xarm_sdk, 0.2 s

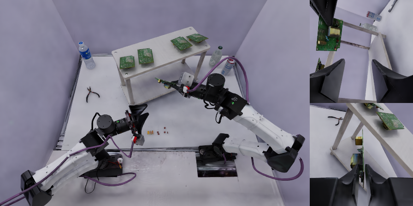R 226 -62 349, 55 82 -15, 77 -42 48, 9. L 150 63 267, 28 -96 0, -33 -10 -94, 46. Camera -204 70 941, 50 -7 -86, -10 -99 1
right.set_servo_cartesian([225.8, -61.6, 349.5, 107.4, -59.9, 131.4])
right.set_gripper_position(86)
left.set_servo_cartesian([150.1, 63.3, 266.7, -89.7, -20.4, -163.7])
left.set_gripper_position(442)

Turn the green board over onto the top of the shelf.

right.set_servo_cartesian([251.8, -103.0, 372.5, 103.5, -35.2, 121.0])
right.set_gripper_position(0)
left.set_servo_cartesian([172.3, 95.6, 231.0, -99.3, -45.7, -145.8])
left.set_gripper_position(510)
